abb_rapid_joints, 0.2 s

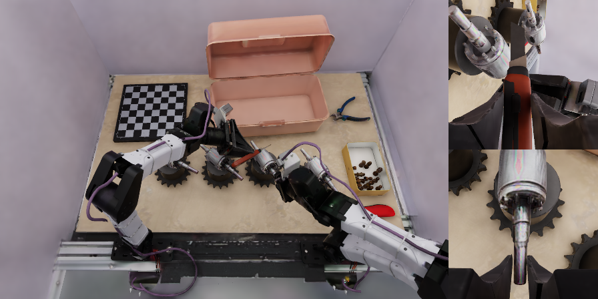R joints 48 47 25 -17 14 9, 199 -141 97, 68 39 -62, 51 -86 2, 16. L joints -31 97 62 -1 45 -58, 281 -33 166, 11 -90 -42, -1 -42 91, 31. Camera -145 12 977, 47 3 -88, 2 -100 -3
T_ROB_R: MoveAbsJ [47.9,46.9,25.1,-16.9,14.1,8.9], vmax, fine, tool0;
T_ROB_R: g_MoveTo 16.0;
T_ROB_L: MoveAbsJ [-31.2,97.4,61.6,-0.8,45.0,-58.2], vmax, fine, tool0;
T_ROB_L: g_MoveTo 30.9;

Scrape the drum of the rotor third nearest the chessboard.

T_ROB_R: g_MoveTo 0.0;
T_ROB_L: MoveAbsJ [-31.1,99.3,61.8,-0.9,45.0,-58.2], vmax, fine, tool0;
T_ROB_L: g_MoveTo 0.0;
